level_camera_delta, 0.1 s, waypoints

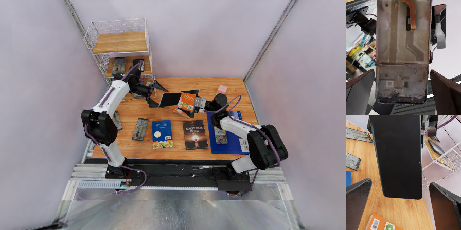R 41 594 442, -98 -9 18, 20 -61 76, 84. L -52 563 431, 93 37 -9, 35 -74 57, 76. Camera 864, -1 86 51, 100 1 0

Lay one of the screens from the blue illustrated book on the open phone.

R500500500501500501501 L499502498499501501486
